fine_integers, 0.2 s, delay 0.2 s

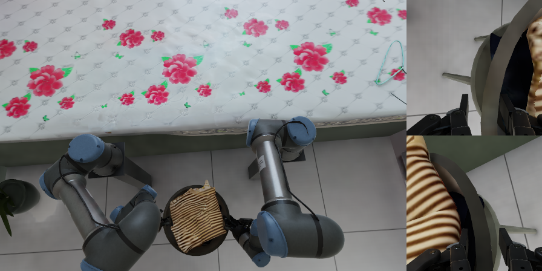R -303 -136 -275, 58 36 -73, -12 -85 -51, 37. L -282 202 -277, 24 -29 -93, 1 -95 30, 37. Camera -288 -22 1106, 32 -1 -95, -8 -100 -1
-30258,-13584,-27500,-25258,3685,-7674,3654,-28199,20197,-27730,28196,650,3455,3739

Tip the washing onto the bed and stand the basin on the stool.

-30143,-13607,-27490,-25213,3694,-7684,3758,-28157,20266,-27758,28185,658,3441,3808
